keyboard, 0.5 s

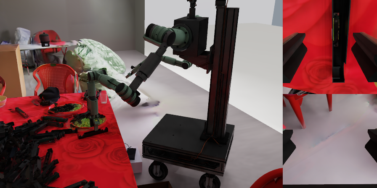R -127 777 2624, -69 66 30, 39 -1 92, 75. L -297 812 1621, 1 100 0, -52 0 85, 52. Base. Camera 874, 0 34 94, 100 0 0

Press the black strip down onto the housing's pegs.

L> a4 r22 w6 z23
